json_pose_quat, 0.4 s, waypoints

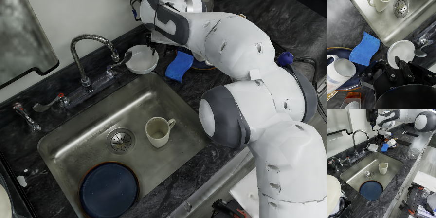R 741 -247 84, 13 18 -97, 61 76 23, 39. Camera 173 177 855, 40 -31 -86, -62 -79 0
{"arm": {"position": [0.741, -0.247, 0.084], "rotation": [0.032, 0.331, 0.937, 0.109], "gripper": 0.039}}

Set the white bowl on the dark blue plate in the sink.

{"arm": {"position": [0.748, -0.244, 0.043], "rotation": [0.039, 0.329, 0.937, 0.111], "gripper": 0.040}}
